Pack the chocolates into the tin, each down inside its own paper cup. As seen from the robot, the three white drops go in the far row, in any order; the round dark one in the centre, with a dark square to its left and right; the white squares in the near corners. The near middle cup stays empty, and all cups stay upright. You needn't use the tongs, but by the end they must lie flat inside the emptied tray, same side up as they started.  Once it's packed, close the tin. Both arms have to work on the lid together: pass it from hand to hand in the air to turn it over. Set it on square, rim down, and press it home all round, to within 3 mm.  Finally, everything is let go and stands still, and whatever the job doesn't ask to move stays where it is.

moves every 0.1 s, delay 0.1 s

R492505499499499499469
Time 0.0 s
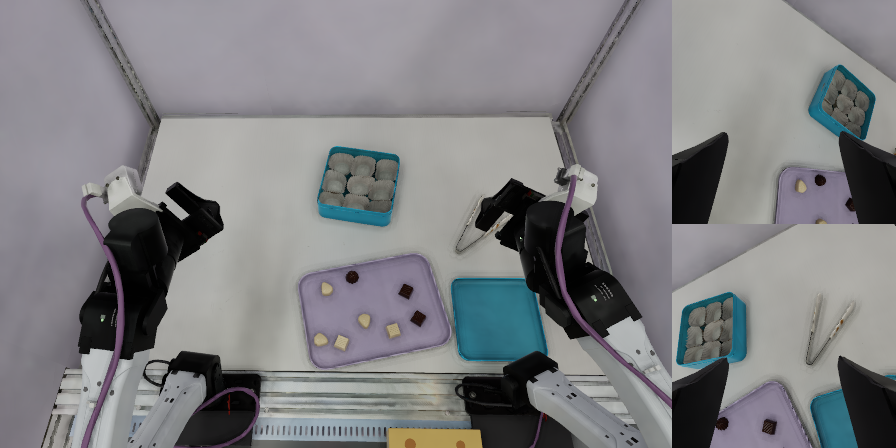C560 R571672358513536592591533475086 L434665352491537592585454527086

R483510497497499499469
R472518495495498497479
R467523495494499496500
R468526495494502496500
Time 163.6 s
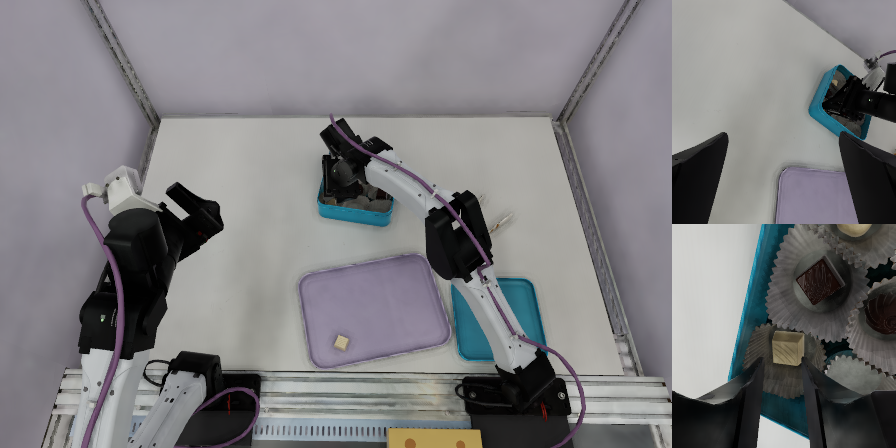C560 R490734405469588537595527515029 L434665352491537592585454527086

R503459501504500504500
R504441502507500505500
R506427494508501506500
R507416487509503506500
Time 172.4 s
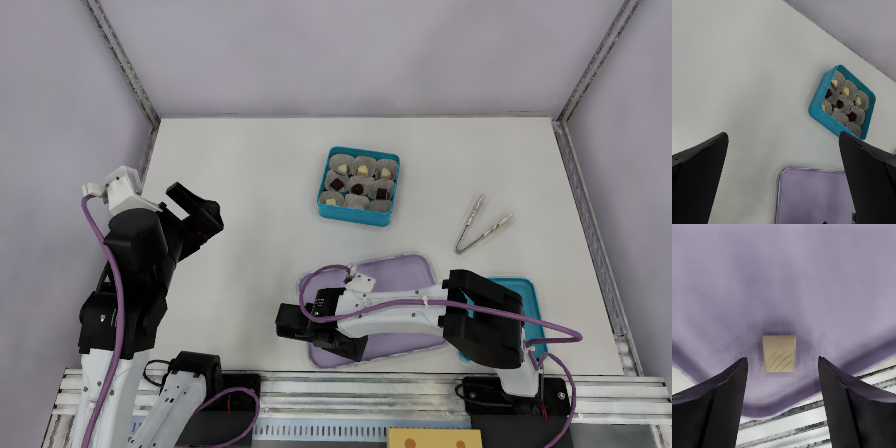C560 R498738318515593533593498463055 L434665352491537592585454527086

R500501505
R500502505
R500502505
R500501505
R499501505
R499501505
R500501505
R500501505
R500501505
R499501505
R499501505
R499501505
R499501504
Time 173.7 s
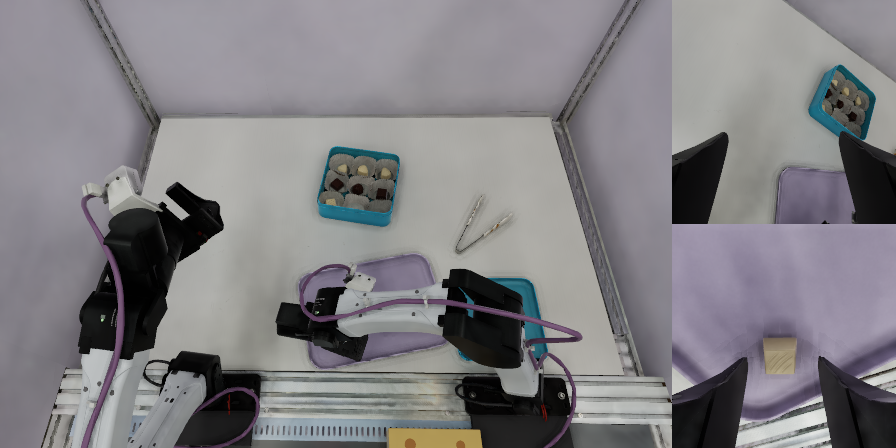C560 R498738318515593533593498463055 L434665352491537592585454527086

R500501504
R500501504
R500501503
R499500503
R499500503
R499500503
R499500503
R499500503500499501460
R499500503500499501460
R499500503500500501470
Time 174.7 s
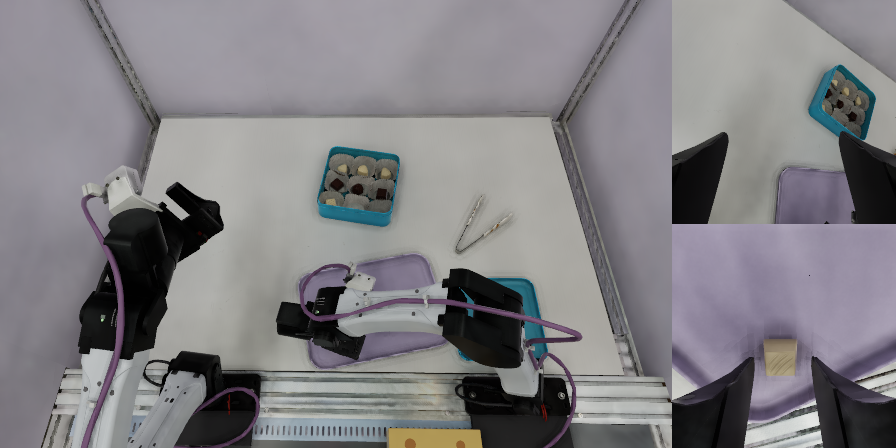C560 R498739319515593534593498463034 L434665352491537592585454527086

R500500503500500500490
R500500503500500500490
R500500502500500500490
R499500502
R499500502
R500491503
R500482503499500501490
R504467516499499501490
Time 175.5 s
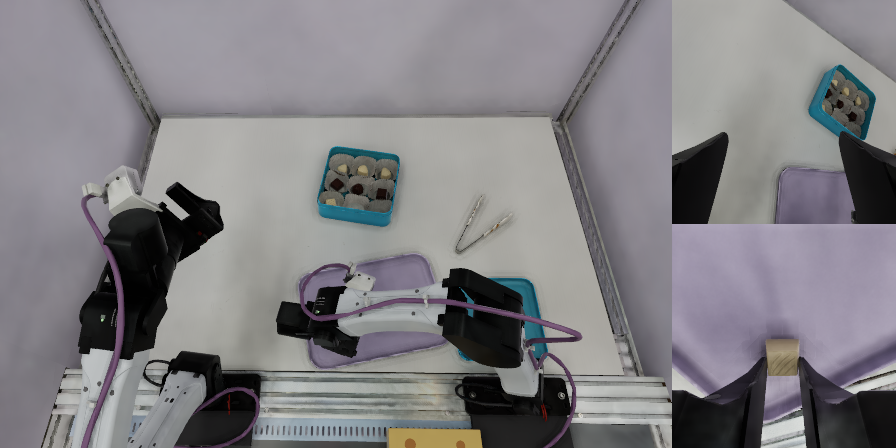C560 R498739319515593533593498463024 L434665352491537592585454527086

R507452530499498501490
R508453542499497502490
R510459546500495503490
R512470543500493501490
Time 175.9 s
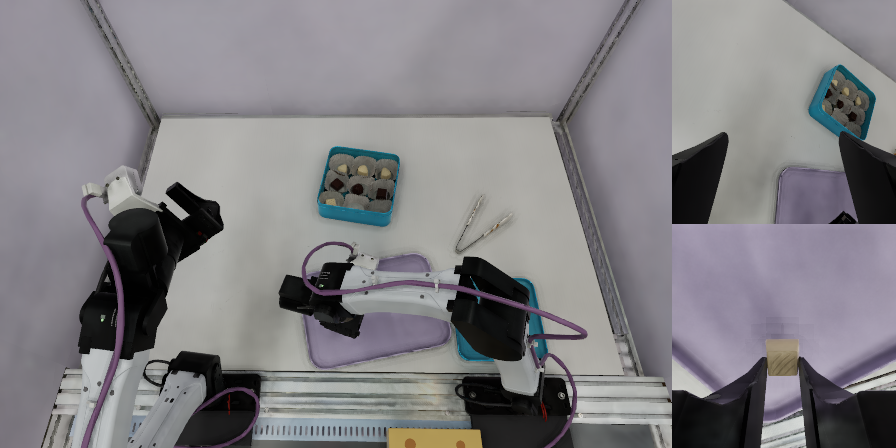C560 R500731328517593532592497462024 L434665352491537592585454527086

R508479528500493500490
R505478530501493501490
R505478535501493502490
R507478542501493502490
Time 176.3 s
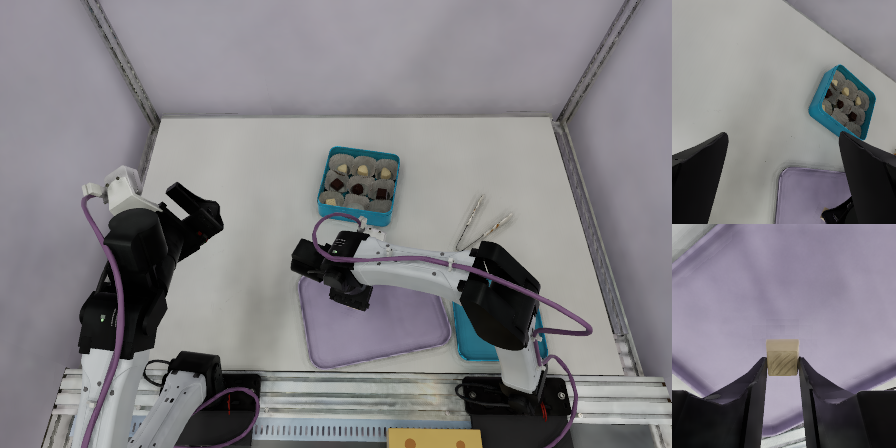C560 R505728338518593532594494465024 L434665352491537592585454527086

R505481535501494502490
R505482536502494501490
R504484535501493500490
R505483541501492500490
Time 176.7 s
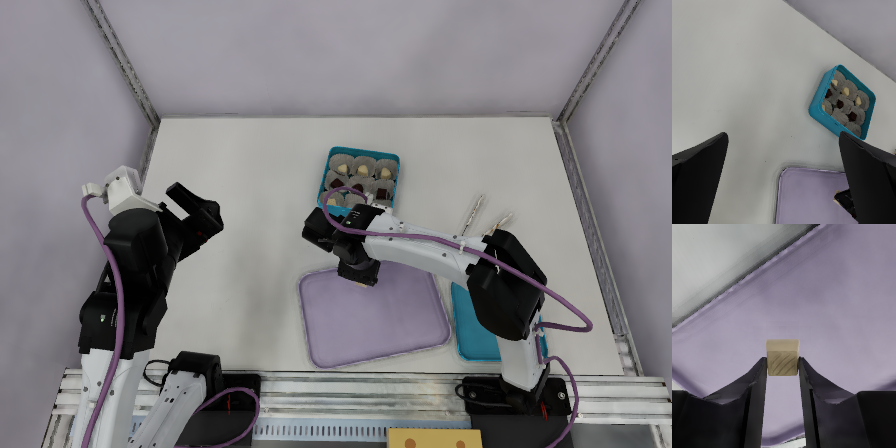C560 R508724349517593532594494468024 L434665352491537592585454527086

R504486534501494500490
R508487535501495500490
R508486535501494500490
R507484541501493500490
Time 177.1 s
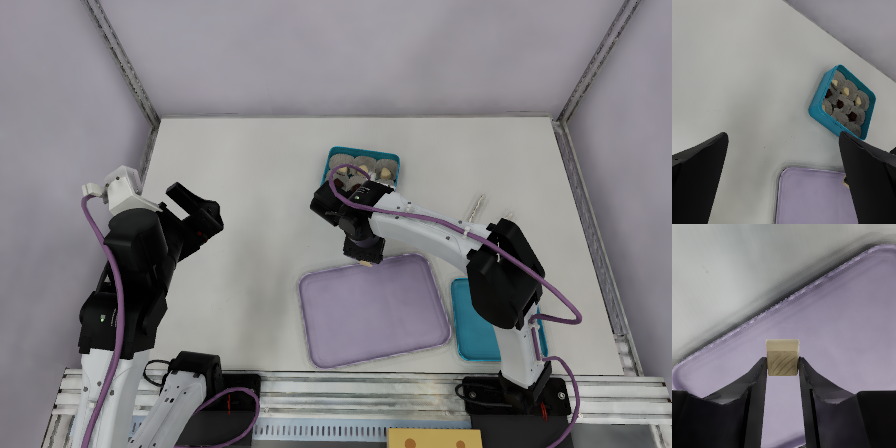C560 R511722360517593533595493470024 L434665352491537592585454527086

R504486534501494501490
R507487536501494500490
R507489536500494500490
R506488542501493500490
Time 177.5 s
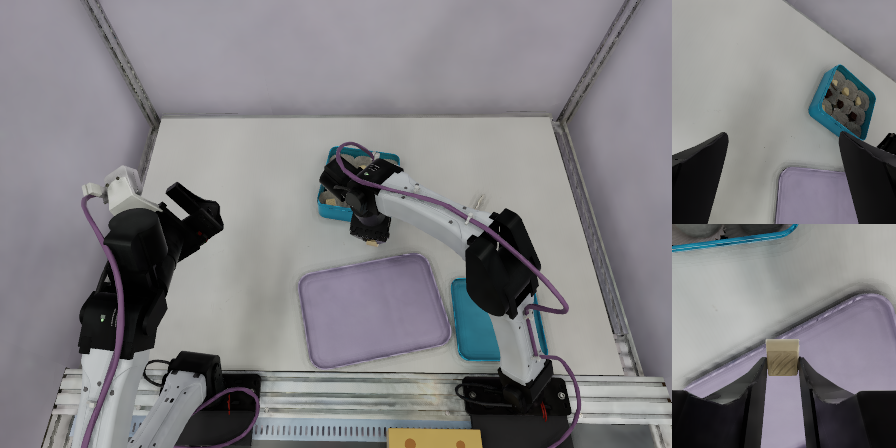C560 R515719371517593534596492473024 L434665352491537592585454527086

R503490533501494501490
R507491534500494501490
R507491534500494500490
R505491536501494501490
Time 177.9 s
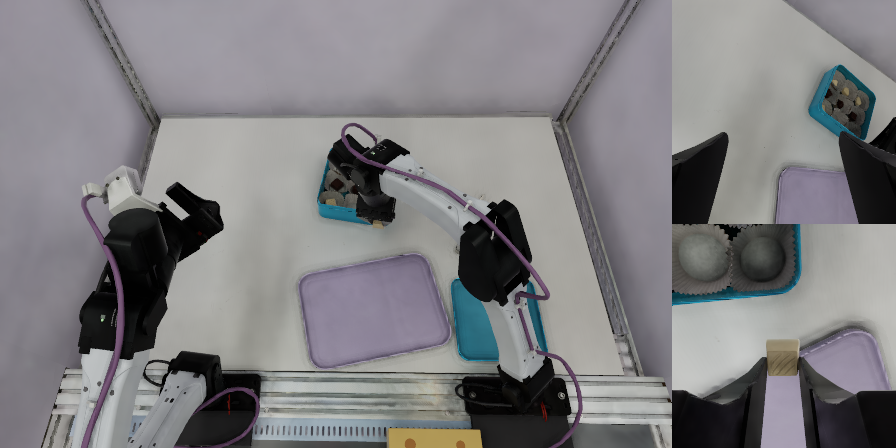C560 R518718382518592534597489476024 L434665352491537592585454527086

R502495534501494501490
R504497528500495501490
R501497525500495502490
R499496519500495502490
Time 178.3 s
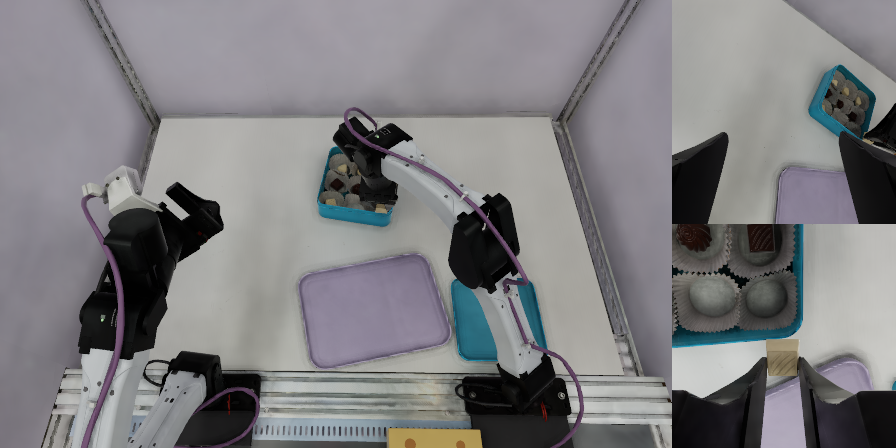C560 R520719392519592535597488480024 L434665352491537592585454527086

R496497515500496503490
R494498513501497504490
R493499512501498504490
R493500512501498504490
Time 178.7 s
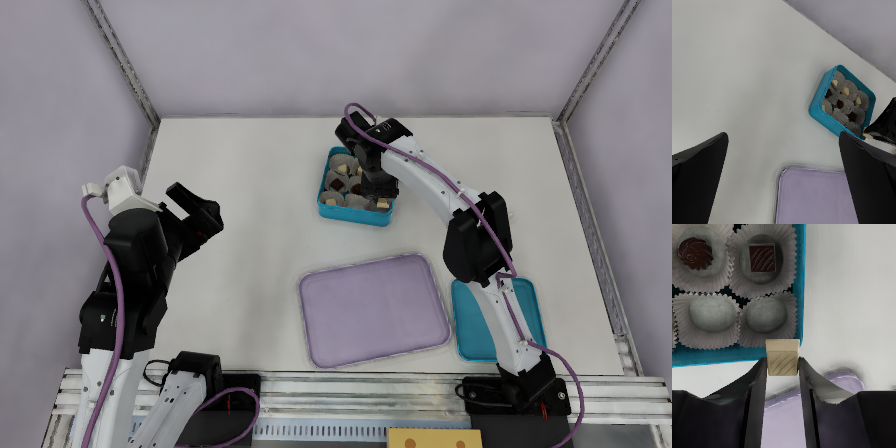C560 R521720395520592534597486482024 L434665352491537592585454527086

R492499513502499505490
R492499511501499505490
R491498510502499505490
R491496510502499505490
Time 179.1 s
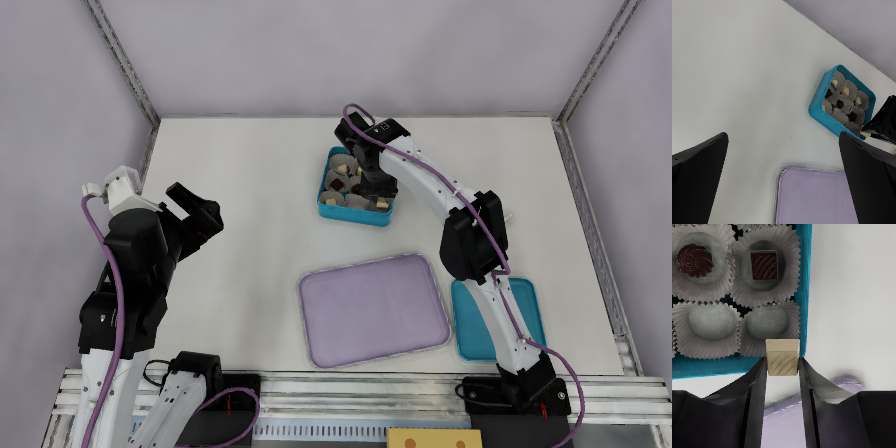C560 R521722397520592534597486482024 L434665352491537592585454527086

R492495507502498505490
R492494507502499505490
R493493506502499505490
R492493506502499505490
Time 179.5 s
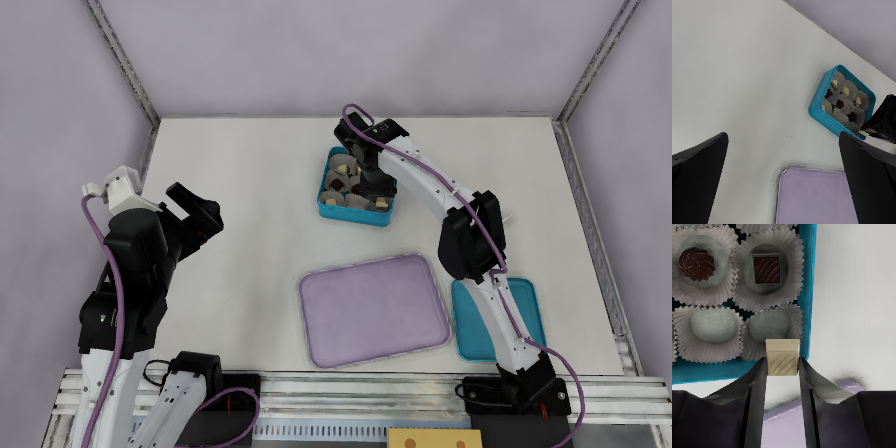C560 R521723398520592534597485482024 L434665352491537592585454527086

R492493506502499505490
R493493506502499505490
R493493506502499505490
R493493506502499505490
R492493506502499505490
R492493506502499505490
R493493506502499505490
R493495505501499505490
R494495505501499505490
R494495505501499505490
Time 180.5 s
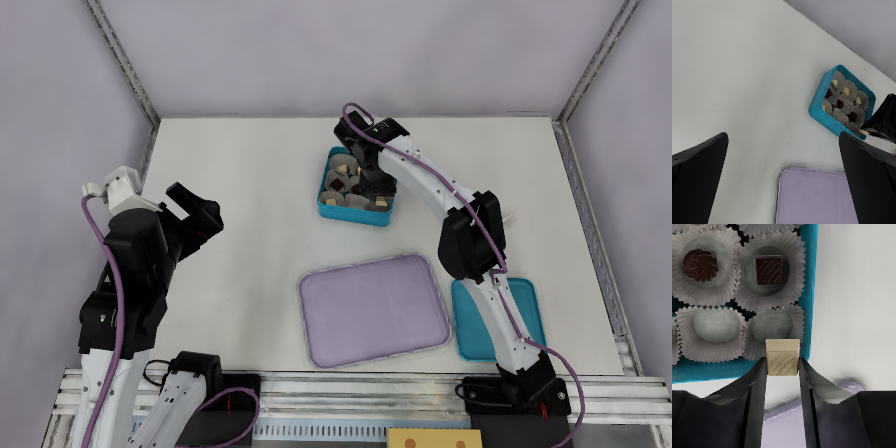C560 R520723398519592534597486483024 L434665352491537592585454527086

R494495505501499504490
R493495505501499504490
R493495505501499504490
R494496503501499504490
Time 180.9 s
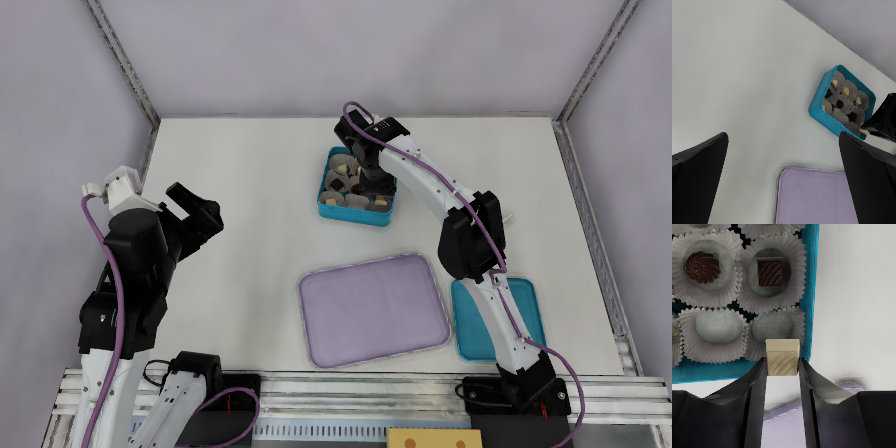C560 R520722399519592535598487483024 L434665352491537592585454527086

R495497502501499504490
R495497502500499504490
R495497502500499504490
R495497502501499504490
R495496502501499503490
R495497502501499503490
R496504502499499502490
R496511502497500502490
R496518502497499501490
R496520502497499501490
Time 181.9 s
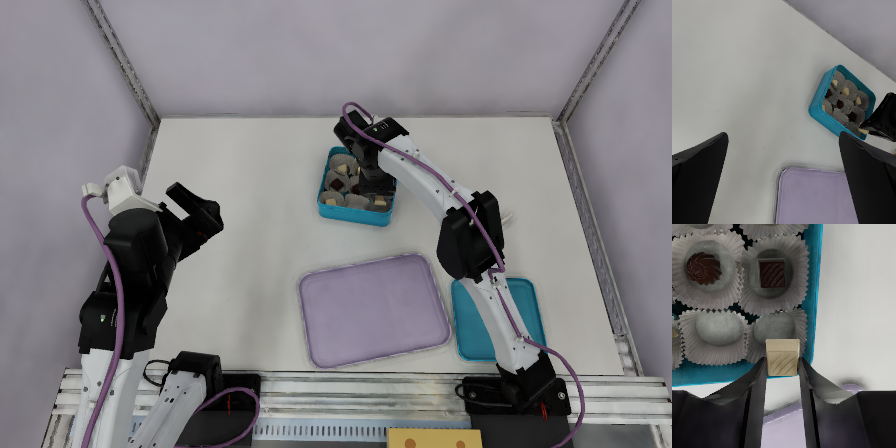C560 R520724399519592534598486483024 L434665352491537592585454527086

R496516502498499502490
R496510502499500503490
R495512502499500503490
R496513502499500503490
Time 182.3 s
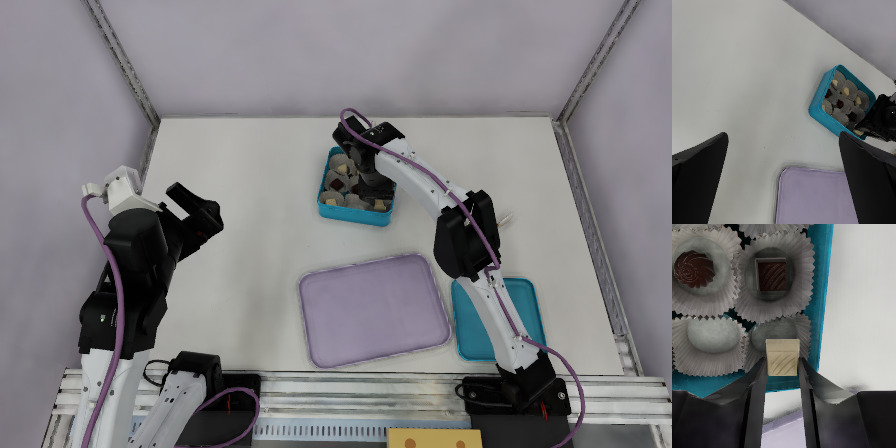C560 R520728399520593532597484483024 L434665352491537592585454527086

R496515502498500502490
R496515502498500502490
R495512502499500503490
R495508503499500503490
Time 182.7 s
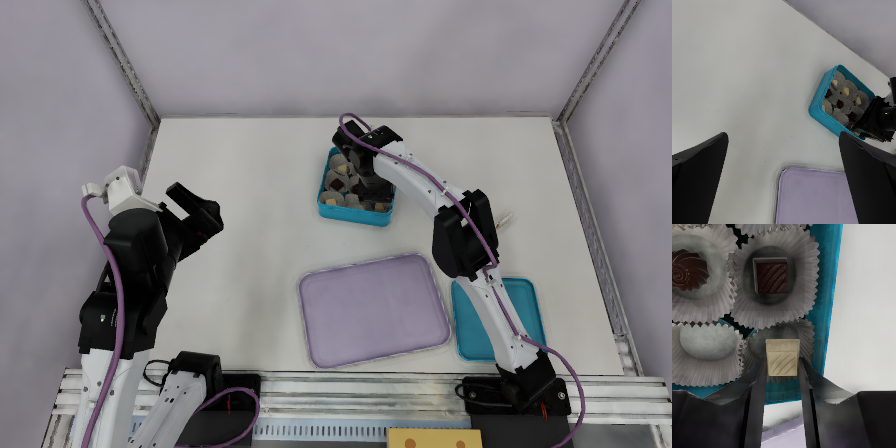C560 R520732398522593530597483484024 L434665352491537592585454527086

R494506503500500504490
R495505503500500504490
R495504503500500504490
R495503502500500504490
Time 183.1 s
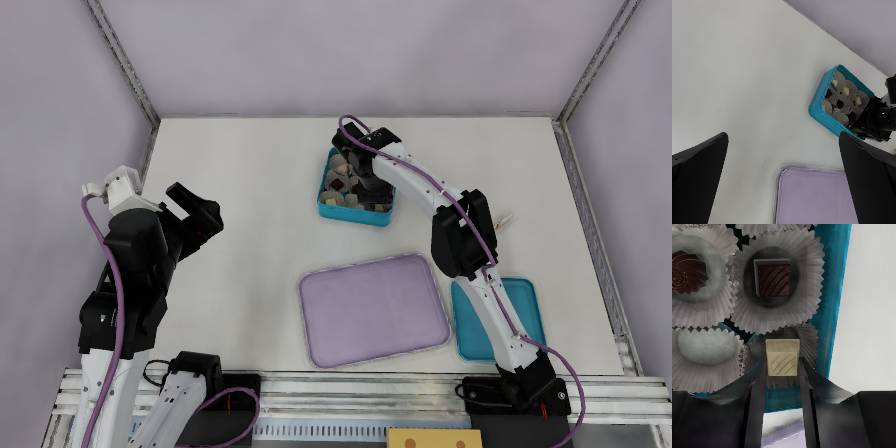C560 R520733399522593530597483484024 L434665352491537592585454527086

R496503502500500503490
R496503501499500503490
R496503501499500503490
R496503501499500503490
R496502501500500503490
R496501501500500503490
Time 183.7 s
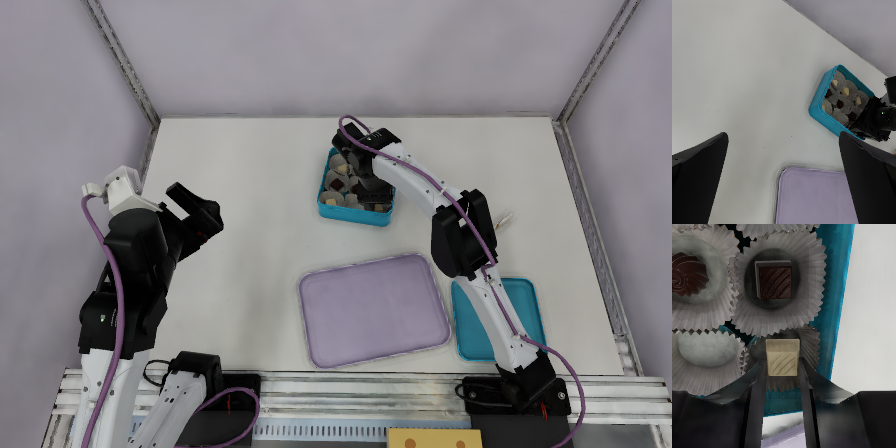C560 R520734399522593530597483483024 L434665352491537592585454527086

R496501501500500503490
R496501501500500503490
R496501501500500503490
R496501501500500503490
R496501501500500503490
R497500501
R498499501
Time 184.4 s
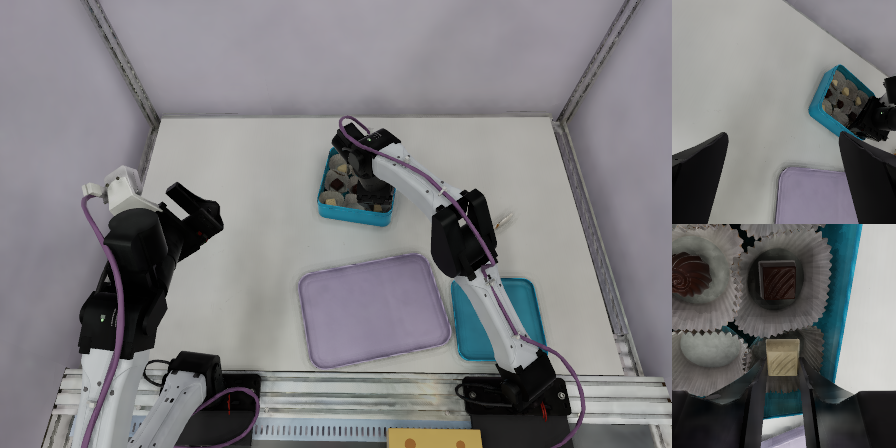C560 R519734399520593530597484484024 L434665352491537592585454527086

R499498501
R499498501
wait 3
R500498501
R500498501
hold
hold
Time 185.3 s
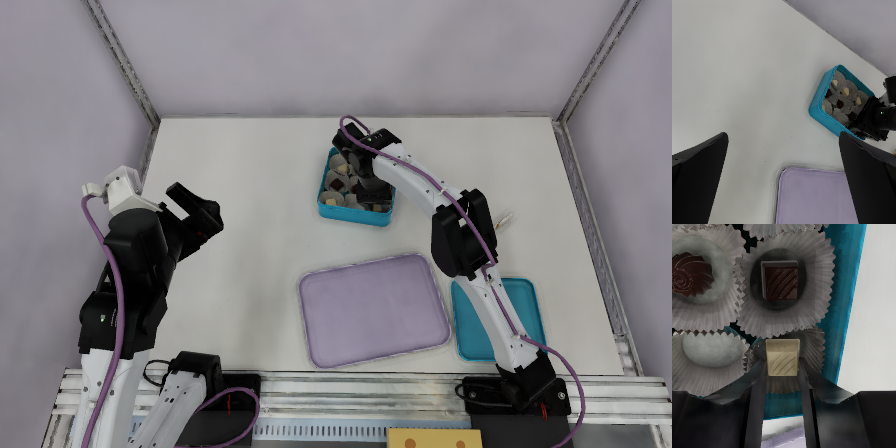C560 R519734399519594530598485484024 L434665352491537592585454527086

R499498500
hold
R499498500500500501514
R499498500500500501505
hold
R500498501500500500495
